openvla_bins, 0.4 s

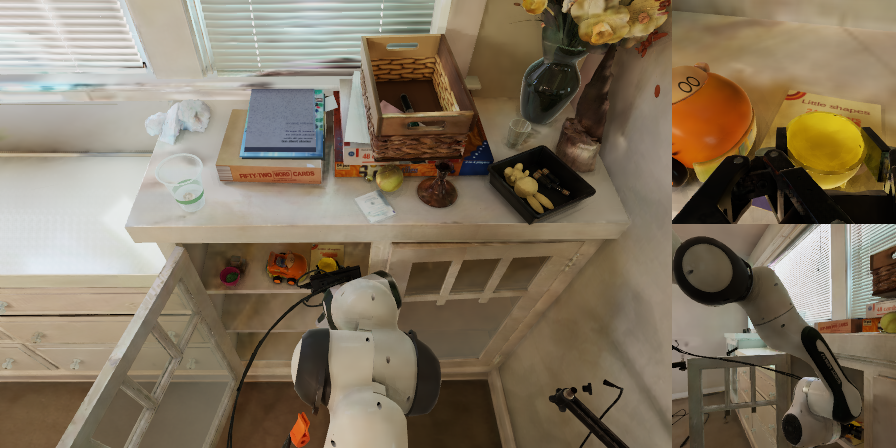R -26 130 1298, -26 -49 83, 96 -22 16, 56. Camera 1143, 0 -61 -79

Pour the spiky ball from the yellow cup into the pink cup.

128 128 128 128 128 128 46
